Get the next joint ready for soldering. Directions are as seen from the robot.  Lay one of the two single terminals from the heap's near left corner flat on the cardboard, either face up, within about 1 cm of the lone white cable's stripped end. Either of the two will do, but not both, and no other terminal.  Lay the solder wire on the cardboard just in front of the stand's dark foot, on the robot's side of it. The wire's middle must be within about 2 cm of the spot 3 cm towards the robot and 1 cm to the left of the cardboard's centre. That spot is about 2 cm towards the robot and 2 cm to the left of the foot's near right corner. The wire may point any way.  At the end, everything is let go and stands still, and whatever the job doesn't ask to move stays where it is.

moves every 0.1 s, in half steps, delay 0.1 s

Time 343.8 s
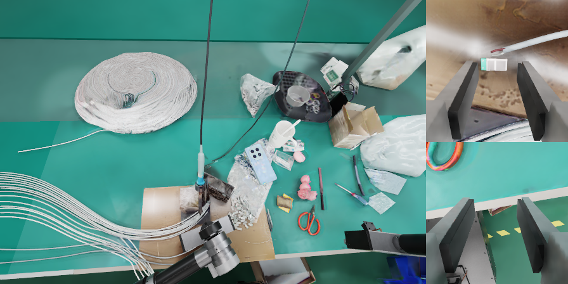C563 R618667253501600501598500481019e632654191 L507688257499600500407499463024e441638204

R382534500500566502500 L487464463500500500540e496518478
R372536497498570502500 L469462452500500498532e484526469
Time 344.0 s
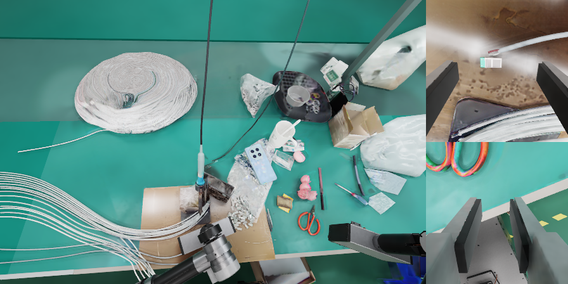C563 R606671253500600501590500456017e619654188 L506683253499600500407499463065e440640203

R368536497498572502500 L454464443500500498518
R368536495500570502500 L430466445
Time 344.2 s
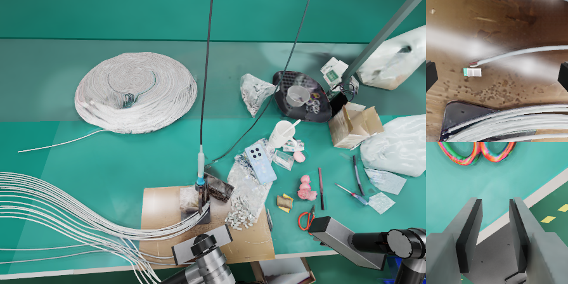C563 R593675254500600501573500432017e606653184 L501679247500600500407500463082e437642200

R376534495500568502500e414482468 L415466452
R388530496498560502500e441484480 L405470459
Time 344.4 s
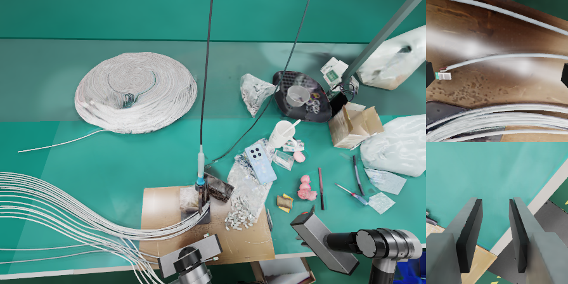C563 R579678253500600501552501414017e596651180 L492675242500600500407500463082e431645196

R408526497498550500500 L402474467e440516464
R434518497500534500500 L421482480e454512471
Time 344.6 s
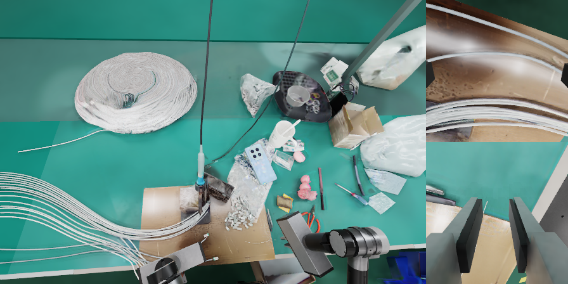C563 R570682254500600500533500406016e590649178 L481672238500600500407500463082e424646193

R452510495500520502500e498498502 L445488488
R478506498500512500500e517506509 L472494494
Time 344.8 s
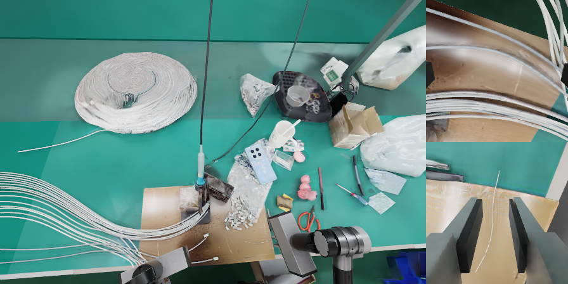C563 R564683253499600500525501403016e588648178 L475671237500600500407500463082e421647191

R502502502 L494500500
hold
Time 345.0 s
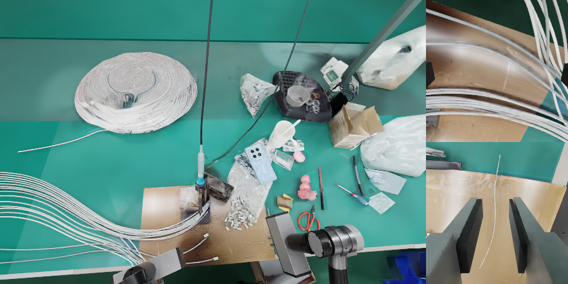C563 R564683253500600500524501403016e589649178 L474671237500600500407500462082e419647190

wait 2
R500506500
R500512500
R500516500e535512513
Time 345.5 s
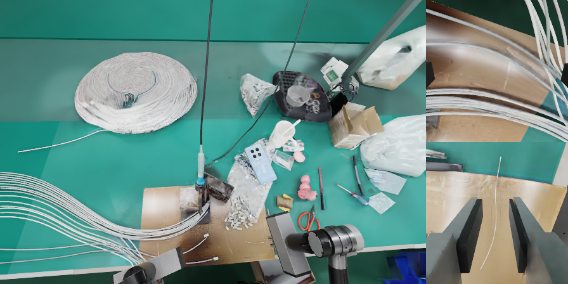C563 R564684253500600501524501403016e590650178 L474671237500600500407500462082e419647190

R500518500e543514517
R504518504
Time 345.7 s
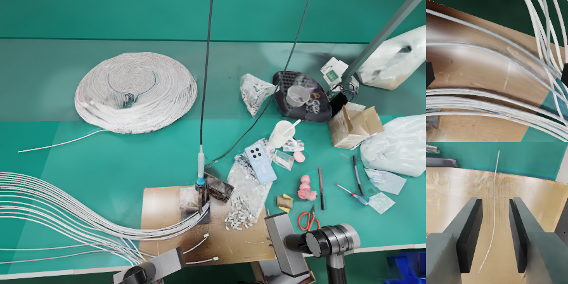C563 R564686253500600500524500403016e593651179 L474671237500600500407500463082e419647190

R500516502
R500516500e526508508
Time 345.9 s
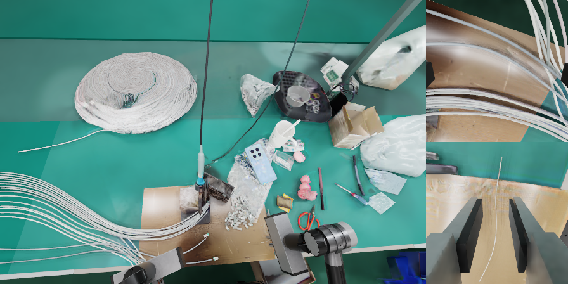C563 R563687253500600501524501403016e596651180 L474671237500600500407500463082e419647190

R500518500e533510512
R506516502
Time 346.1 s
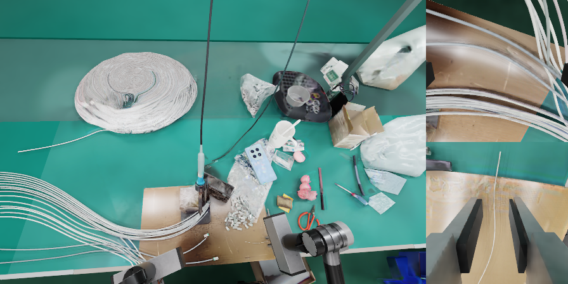C563 R563689253500600500524500403016e598652180 L474671237500600500407500463082e419647190

R502512500
R500508498
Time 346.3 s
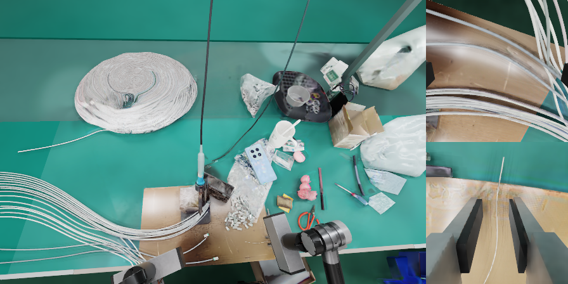C563 R564690254500600501524501403016e599652181 L474671237500600500407500463082e419647190

R500506498e523504512
Re523504512
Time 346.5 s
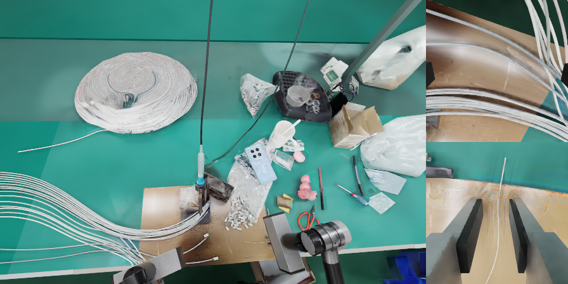C563 R564690254500600501524501403016e600653181 L474671237500600500407500463082e419647190

R506502502
hold
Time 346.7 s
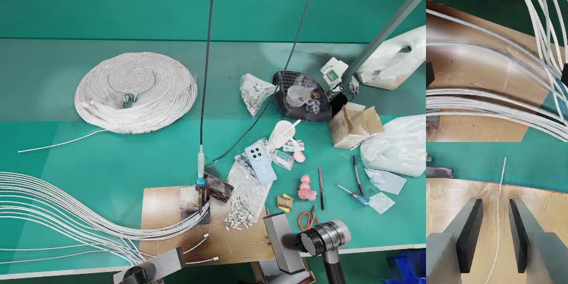C563 R564690254500600501524501403016e602653182 L474671237500600500407500463082e419647190

hold
R500502500500500500495
R500502500500500500495
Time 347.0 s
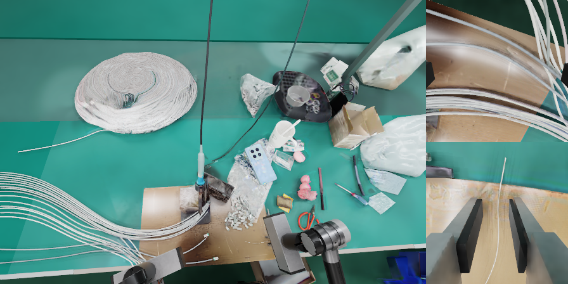C563 R564690253500600501524501403015e602653182 L474671237500600500407500463082e419647190

R500500498500500500495
R502506494498500500495
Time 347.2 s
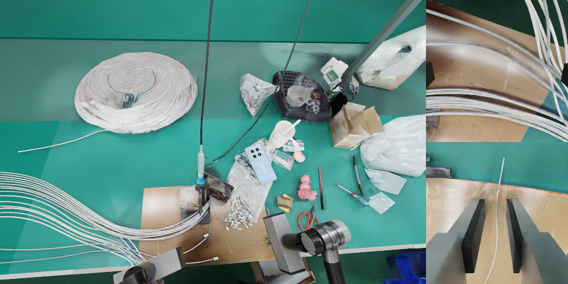C563 R564690253500600501524501403012e602653182 L474671237500600500407500463082e419647190

R502502498500500500495
R500500500500500500495
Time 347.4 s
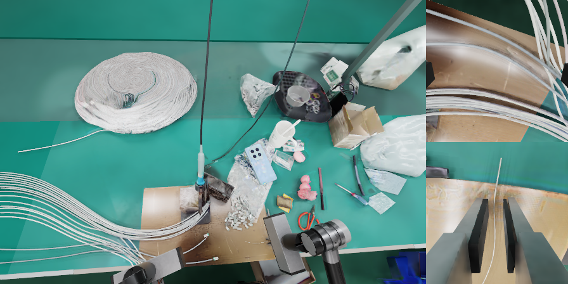C563 R564690253500600500524500403007e602653182 L474671237500600500407500463082e419647190

R500500500500500500495
R502504496
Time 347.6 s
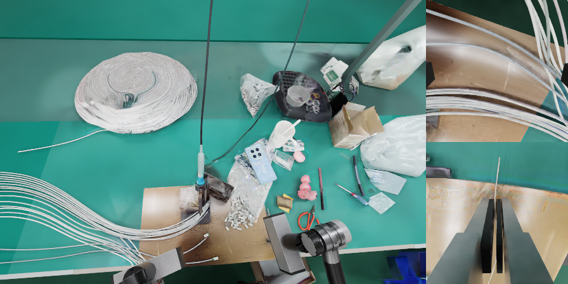C563 R564690253500600501524501403001e602653182 L474671237500600500407500463082e419647190

hold
hold
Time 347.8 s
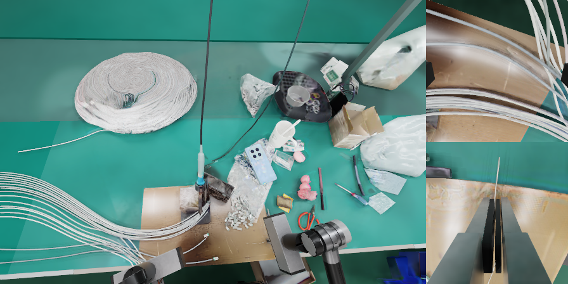C563 R564690253500600501524501403001e602653182 L474671237500600500407500463082e419647190

hold
R500494498
R500486498
R496476500e511496521
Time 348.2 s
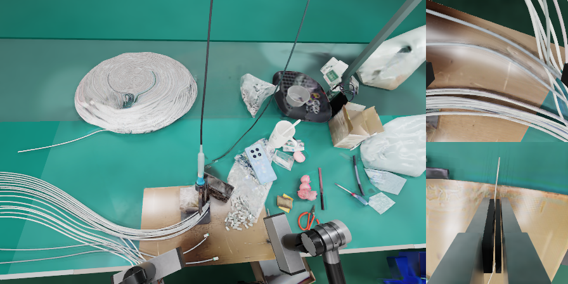C563 R564690253500600500524500403001e602653183 L474671237500600500407500463082e419647190

R494468504e510494527
R475474508
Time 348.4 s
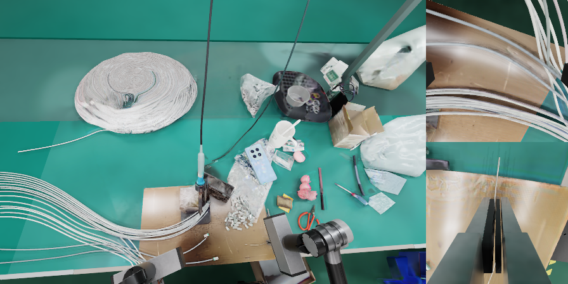C563 R563686253500600500524500403001e602652185 L474671237500600500407500463082e419647190

R453480509
R429488509
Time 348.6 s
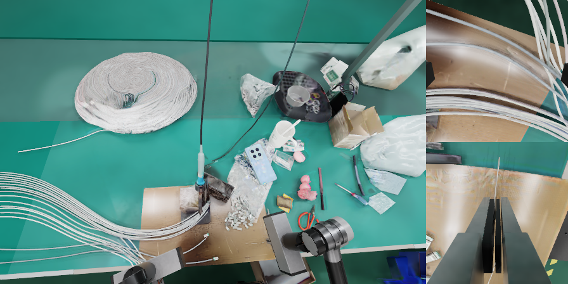C563 R560685253500600500524500403001e601651186 L474671237500600500407500463082e419647190

R417496510e466476532
R403498511e463470537
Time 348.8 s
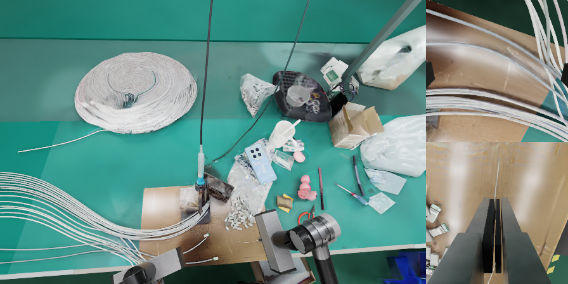C563 R550684255500600500524500403001e595648189 L474671237500600500407500463082e419647190

R403498517
R399500517500500500500
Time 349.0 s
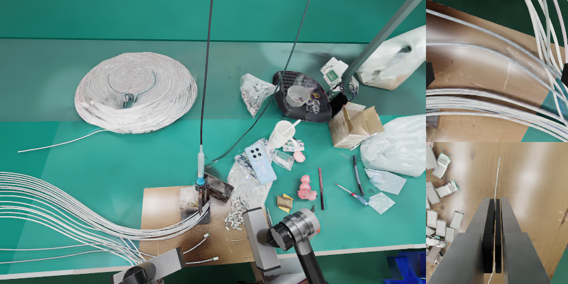C563 R542684256500600500524500403001e592646192 L474671237500600500407500463082e419647190

R401502515
R415506514e467460542
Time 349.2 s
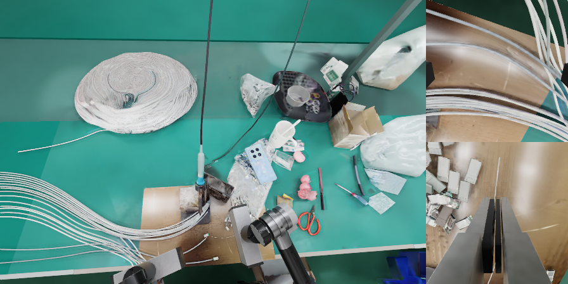C563 R529685258500600500523500403001e585640196 L474671237500600500407500463082e419647190

R425508513e479462545
R449508512
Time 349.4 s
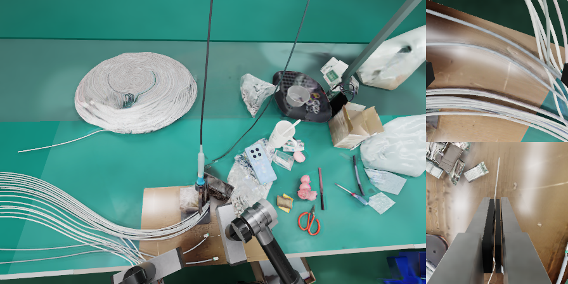C563 R522686259499600500524500403001e582637198 L474671237500600500407500463082e419647190

R465504510
R484502505
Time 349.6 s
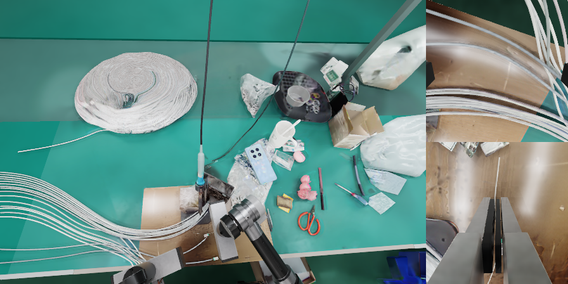C563 R517687260500600500524500403001e580634201 L474671237500600500407500463082e419647190

R496498500e507496513
Re509500511
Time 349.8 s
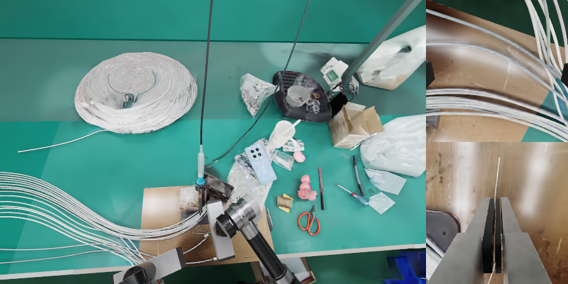C563 R516687260499600500524500403001e579633202 L474671237500600500407500463082e419647190

R502500504
hold
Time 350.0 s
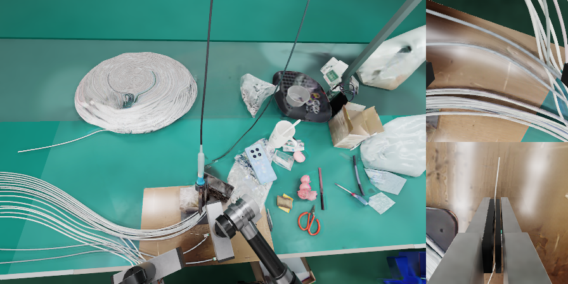C563 R516687260499600500524500403001e580633203 L474671237500600500407500463082e419647190

hold
hold
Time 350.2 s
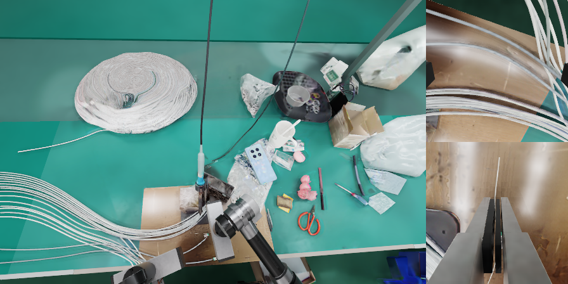C563 R516687261500600501524501403001e580633203 L474671237500600500407500463082e419647190

hold
R500504502500504500500
R498508504
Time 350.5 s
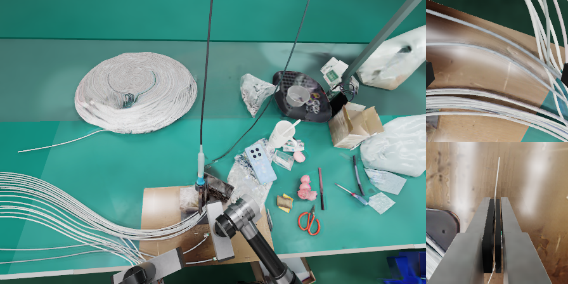C563 R516687261500600501524501403001e580633203 L474671237500600500407500463082e419647190

R496512504500506500500
R496512506500508500500e513496521
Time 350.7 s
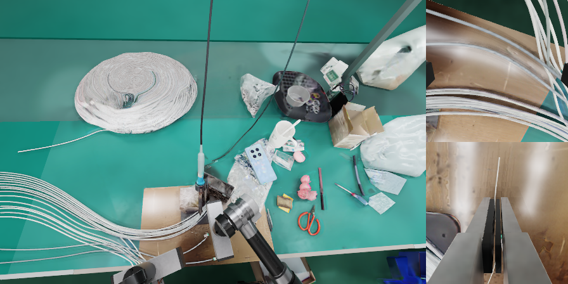C563 R516688261500600501521501402001e580633203 L474671237500600500407500463082e419647190

R498512502e518496525
R504510506
